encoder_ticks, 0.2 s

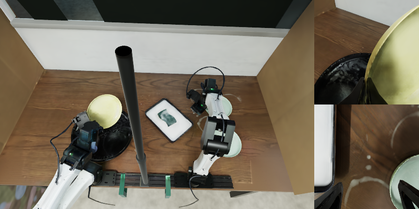R joints -9 99 76 -48 -7 -58, 386 -290 126, 33 6 -94, 74 -64 22, 67. L joints -22 26 33 -40 -38 -29, 218 274 227, 84 33 -43, 41 -91 11, 3. Camera -168 -39 987, 55 -1 -84, 2 -100 3
1942,3169,2913,1498,1973,1392,67,1800,2345,2427,1588,1618,1722,3

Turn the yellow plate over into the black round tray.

1993,3077,2880,1476,1756,1297,68,1721,2289,2340,1763,1499,2026,0
